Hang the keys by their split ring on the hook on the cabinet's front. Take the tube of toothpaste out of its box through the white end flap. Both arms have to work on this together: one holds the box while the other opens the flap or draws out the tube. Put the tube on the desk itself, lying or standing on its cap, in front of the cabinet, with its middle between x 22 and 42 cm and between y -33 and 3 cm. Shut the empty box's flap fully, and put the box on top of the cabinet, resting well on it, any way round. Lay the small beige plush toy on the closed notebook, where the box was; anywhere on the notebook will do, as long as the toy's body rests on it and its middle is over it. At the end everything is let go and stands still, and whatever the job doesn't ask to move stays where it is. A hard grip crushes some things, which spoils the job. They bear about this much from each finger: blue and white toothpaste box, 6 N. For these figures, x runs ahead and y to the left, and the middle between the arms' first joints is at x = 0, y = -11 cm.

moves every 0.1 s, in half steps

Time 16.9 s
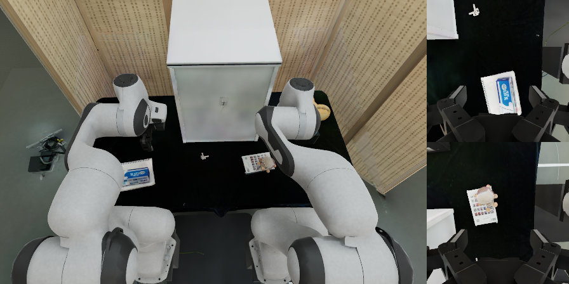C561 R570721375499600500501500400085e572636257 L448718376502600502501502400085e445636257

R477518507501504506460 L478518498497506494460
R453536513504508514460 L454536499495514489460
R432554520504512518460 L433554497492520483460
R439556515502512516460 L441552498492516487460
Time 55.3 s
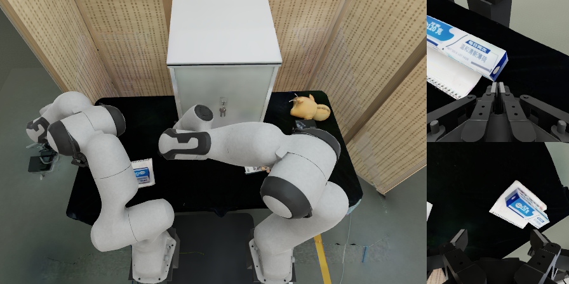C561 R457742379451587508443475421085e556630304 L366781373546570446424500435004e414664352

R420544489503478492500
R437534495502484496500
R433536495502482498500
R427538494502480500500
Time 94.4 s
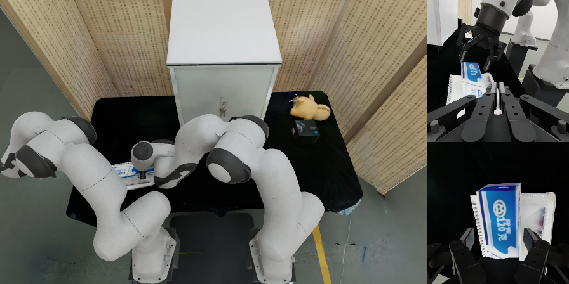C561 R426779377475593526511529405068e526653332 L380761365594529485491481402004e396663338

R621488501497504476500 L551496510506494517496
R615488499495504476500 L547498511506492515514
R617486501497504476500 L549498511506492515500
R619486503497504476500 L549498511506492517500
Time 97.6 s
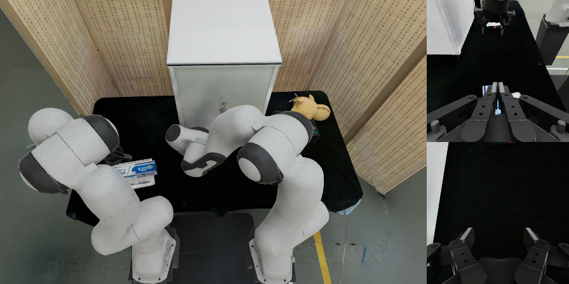C561 R498777386532593516514512402068e547638324 L416755375582556506507500400003e426633316

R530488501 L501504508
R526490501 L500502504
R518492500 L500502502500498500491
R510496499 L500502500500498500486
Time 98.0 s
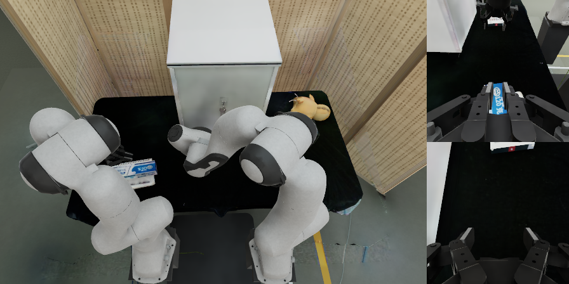C561 R501776386533593517514513402068e548637323 L416755376581558506508500400009e427633316

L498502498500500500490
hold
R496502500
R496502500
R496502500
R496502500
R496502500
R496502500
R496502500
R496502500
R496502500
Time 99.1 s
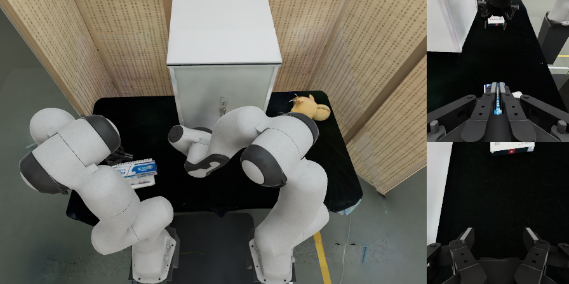C561 R502776386534592518515513402068e549636322 L416755376581558506508500400004e427633316

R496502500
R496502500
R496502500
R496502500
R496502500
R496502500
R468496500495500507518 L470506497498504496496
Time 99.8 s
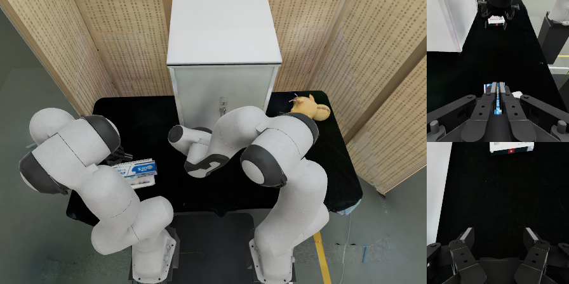C561 R502776386534593518514514402069e549636322 L416755376581558507508500400004e426633316

R441490498491500513518 L441514494493508495514
R419484497486500518514 L419520493491510491500
R407484494482498520506 L407528492489512487500
R403486495480496522500 L403534493488514485491
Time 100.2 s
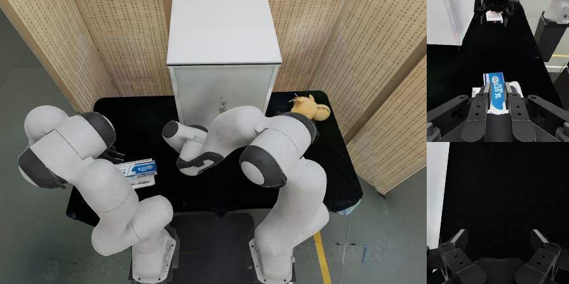C561 R491772385526595514512511401085e548637323 L405756375582557503506496400016e421637322

R403490495478496521500 L405536493488516485486
R405496494482496522500 L405536494488518485489
R405502493487496524500 L403536495488518485500
R409506492491496525500 L405534496488518485500
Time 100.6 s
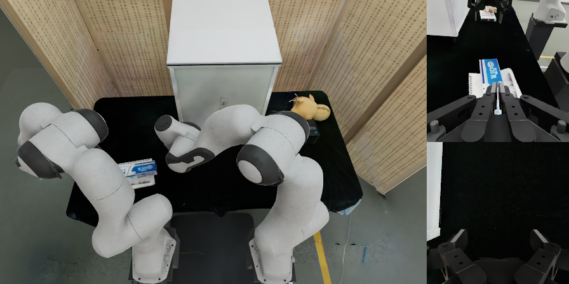C561 R477771383516598509512508401085e545638324 L391760374585553496501491400004e411646331

R412508490495496529500 L403534497488518485500
R415510491499496530500 L401534495488518485496
R419510491504496532500 L401532495488518485514
R416512487506498532500 L403536495488518483500
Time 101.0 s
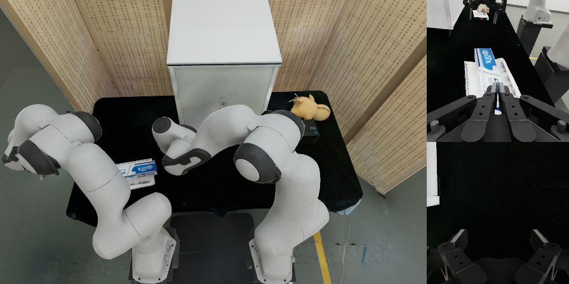C561 R463771382501599511513511401085e543640326 L377763372587548488495486401008e401658337

R411514482508498533500 L403540497488518483500
R421514481509500529500 L413540498490518485491
R421516481511500529500 L434548499492516487486
R420516483511500531500 L452554499495514489490
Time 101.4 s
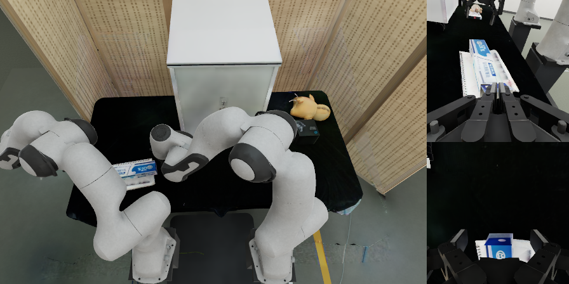C561 R450772379485598516511518402085e540642328 L365768371588543482489481402004e392671341

R428516486511500529500 L468550500495512491500
R424518488511500529500 L484554498497510492500
R424516490511500529500 L496554498499508492500
R425514492511500527500 L504552498501506494496
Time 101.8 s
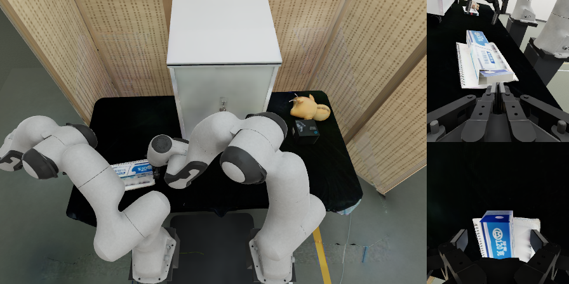C561 R438775376471593521508525403085e534645328 L362776370589541479487479403004e388680343

R444508500508500519500 L506538497501506494514
R448506504508500517500 L506536499502504496500
R453502507508500517500 L504534502
R455502509508500517500 L504534502504504498491
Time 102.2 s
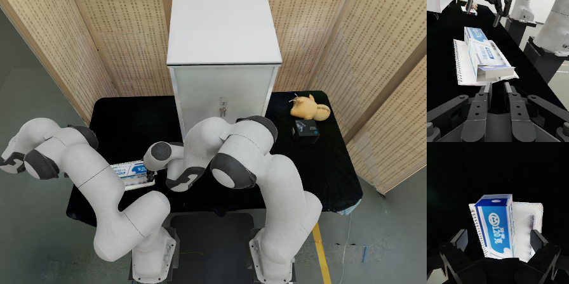C561 R431776374463590524506528404085e528648326 L363780369589539478486479403016e388683343

R461502508508500515500 L504534504504504500486
R465502508505500511500 L502532504504504500489
R469500510505500511500 L502530504
R469498510505500511500 L504528504
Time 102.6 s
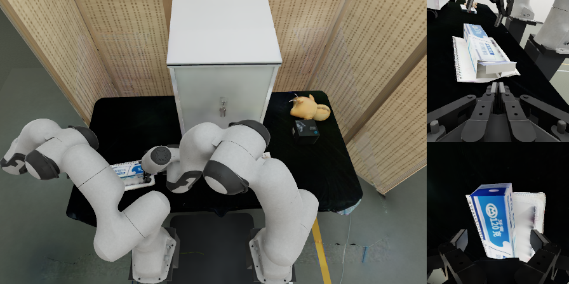C561 R427777373459587526504531405085e524650323 L364783369589540478485479403004e387684344

R471498511505500511500 L504528504
R473500509505498509500 L504528504
R477498511505498508500 L504524504
R483498512505500506500 L504520504
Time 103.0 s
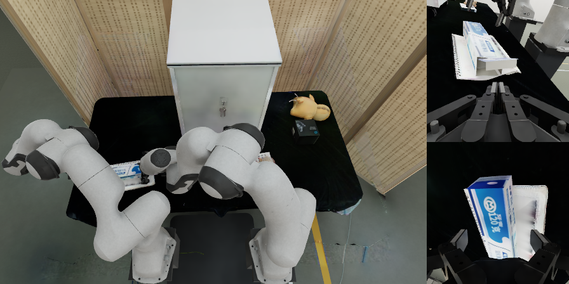C561 R424777372456586527504532405085e521652321 L364785369589540478485479403004e387685344

R487496513503500506500 L502516504
R489494513 L502514504
R492492515 L503514506
R494492515 L503514506
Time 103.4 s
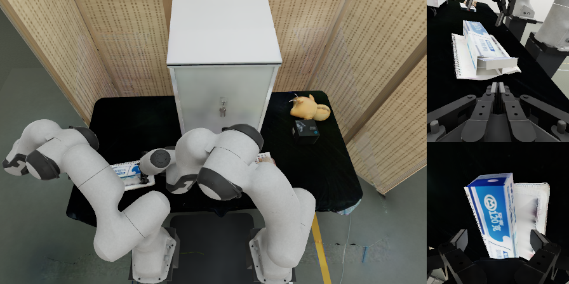C561 R424777373455585528503533405085e520652321 L364785369589540478485480403004e387686344

R495494513 L502512504
R497498508 L500510502
L498506500
L496502498
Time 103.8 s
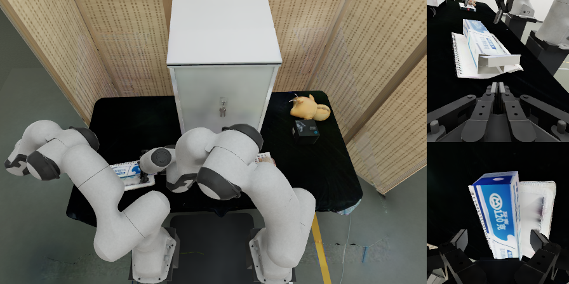C561 R423777374454584528503533406085e520653321 L365787369589540477484481403004e387686344

hold
hold
hold
hold
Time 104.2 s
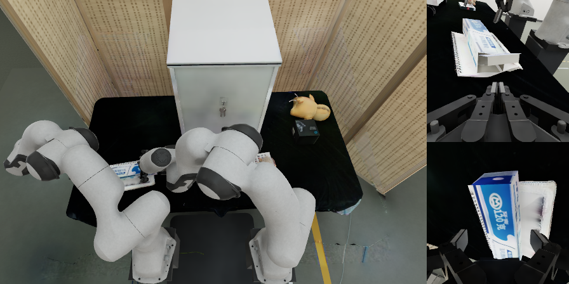C561 R423777374454584528503533406085e520653322 L364787369589540477484481403004e387687344

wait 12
R500510498493496495500 L503500492498498498496
R496506500489494493500 L503500492498498498514
R493510509483490488500 L502500484
R494502519485488490500 L502500486
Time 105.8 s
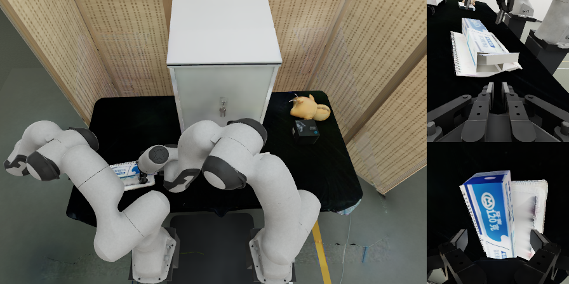C561 R422778373457587522506527404085e524653330 L364787368589540477484480403015e386687344

R488508521477484489500 L504500479498496500491
R484518518470480485500 L503500475498496500486
R477528509464478484500 L503500470498494500490
R470534505464478486500 L502500468500494500500
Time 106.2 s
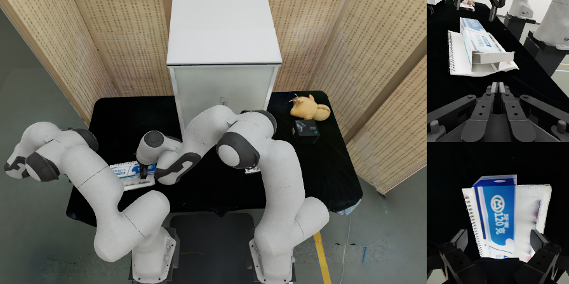C561 R422779376464593508514514402085e533657343 L364788366590538478485479403004e386687343

R468542500473482491500 L502500468500494502500
R467546494481486496500 L503500472
R470546485486490500500 L503498475
R476532483490490499500 L502496484
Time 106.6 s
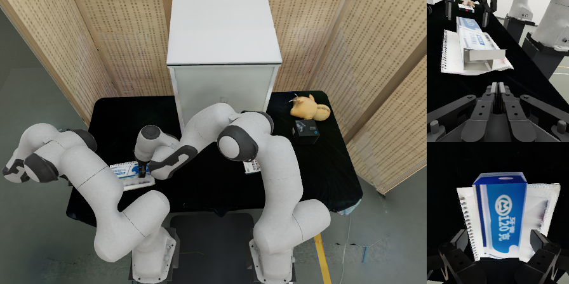C561 R419785377465594500517506402085e533665350 L365789362591537479486478403004e385687343

R480524486494492499500 L501496488502496504496
R483518488496492498500 L501496488503496506514
R485518490496492498500 L500498486503496506500
R487520491498492498500 L500498486503496506500
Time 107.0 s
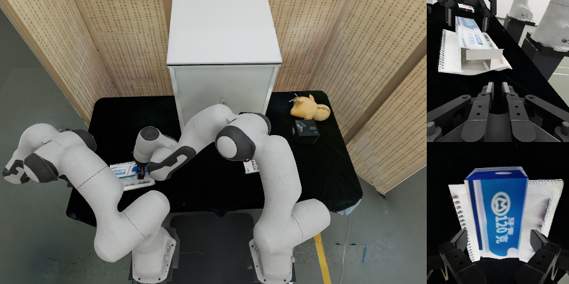C561 R418787376465594498517505402085e532668352 L365789361591537479487478403016e385686342

R487524493498492498500 L500498486502496504491
R489524495498492498500 L500498486502496504486
R489518495498492498500 L501498488503498506489
R492512497500492498500 L501498492503498506500
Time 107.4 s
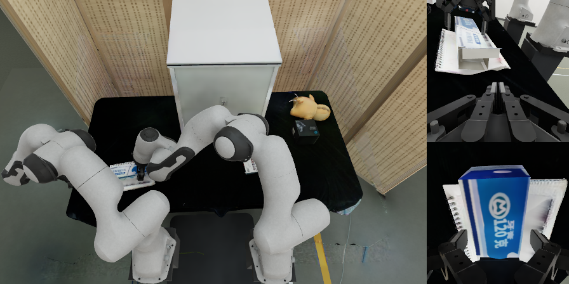C561 R417790376465594498517504402085e531670352 L365789360591536480487478403004e385686342

R494508497500492498500 L501496494503498506500
R494504497500492498500 L501496494503498506500
R496504496500492498500 L499496494503498506496
R496504496500492498500 L502496496502498504514
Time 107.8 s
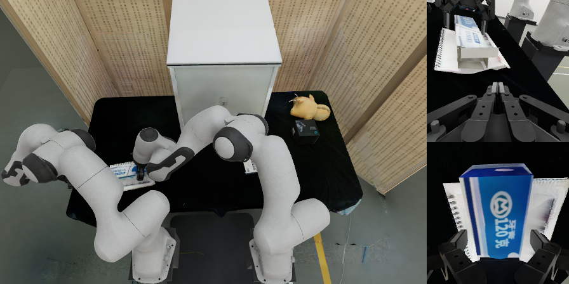C561 R416790376465594498519504402085e531670352 L365789359591538481488478403003e385685342

R498504496500494498500 L502496498
R498504496
R500502496 L502500502500500502491
L502502502500500500486
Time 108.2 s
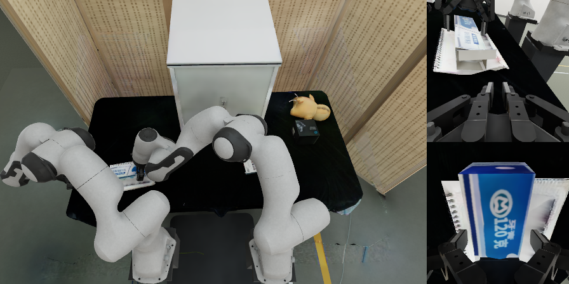C561 R416790375466594497521504402085e530671352 L365788359590539481489479403009e386683341

L500502502500500500490
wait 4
L498502502
L498502504
L498502504
L498502504
L498502504
L498502504
L498502504
L498502504
hold
hold
hold
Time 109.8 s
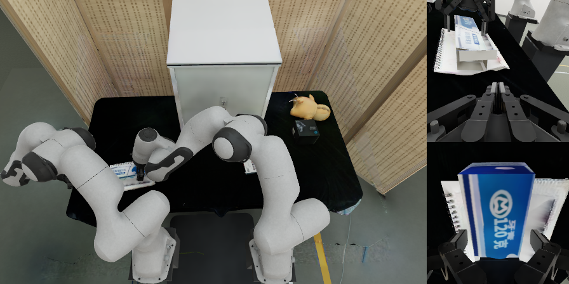C561 R416790376466594497521504402085e530671352 L365788359590539481489479403004e386683342

hold
hold
hold
hold
